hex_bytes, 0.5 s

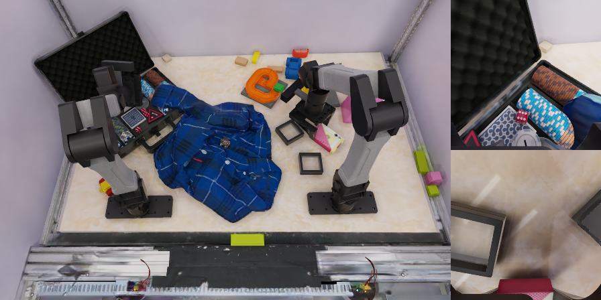R 286 925 576, 2 100 0, 69 -2 72, 63. L -343 886 702, 8 58 81, 99 0 -11, 50. Camera 950, -3 88 48, 100 3 0

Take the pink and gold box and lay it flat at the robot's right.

7FB8078027F58017FF5A08017FB8007F97FB7EB533
